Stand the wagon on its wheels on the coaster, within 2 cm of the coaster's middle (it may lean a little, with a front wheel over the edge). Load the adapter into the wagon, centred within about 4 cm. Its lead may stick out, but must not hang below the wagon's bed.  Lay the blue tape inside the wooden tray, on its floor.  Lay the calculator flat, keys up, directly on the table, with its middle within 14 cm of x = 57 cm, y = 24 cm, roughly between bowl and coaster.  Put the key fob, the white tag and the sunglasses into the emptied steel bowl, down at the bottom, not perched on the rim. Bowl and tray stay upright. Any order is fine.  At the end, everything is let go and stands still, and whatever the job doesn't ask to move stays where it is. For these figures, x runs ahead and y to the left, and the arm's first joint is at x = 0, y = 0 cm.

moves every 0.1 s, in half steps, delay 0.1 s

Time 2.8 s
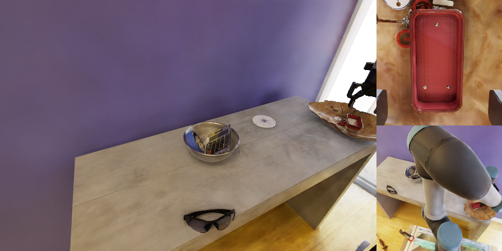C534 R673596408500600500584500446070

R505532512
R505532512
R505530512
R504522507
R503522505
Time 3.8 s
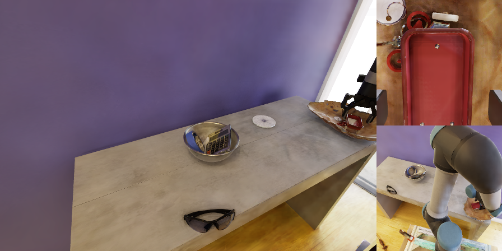C534 R674609410500600500584500446070

R500512500499500502460
R500506500499500502460
R499500502500500500460
R499500502502500501460
R499500502500500500460
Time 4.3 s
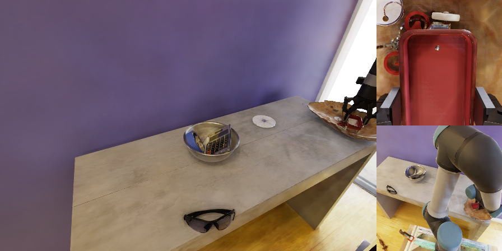C534 R674611410500600500584500446048

R500500500500500500460
R498500499500500500460
hold
hold
hold
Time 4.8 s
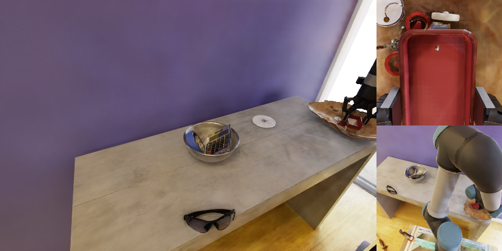C534 R674611410500600500584500446048

hold
R500490500
R500480500
R495448503
R491424504
R478408511
